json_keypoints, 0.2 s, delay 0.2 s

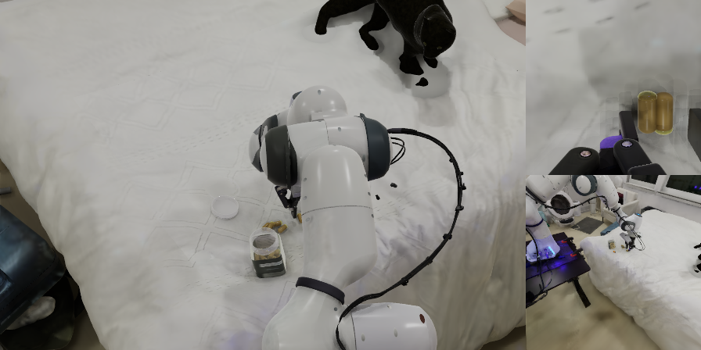R 642 -260 31, -2 1 -100, 14 99 1, 37. Camera -607 420 1454, 67 -31 -68, -42 -91 0
{"arm": {"points": [644.6, -261.6, 150.5, 638.2, -288.1, 30.2, 645.9, -231.8, 30.8]}}

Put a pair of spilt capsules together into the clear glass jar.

{"arm": {"points": [640.2, -260.9, 150.0, 636.2, -288.6, 29.8, 643.9, -232.1, 30.1]}}
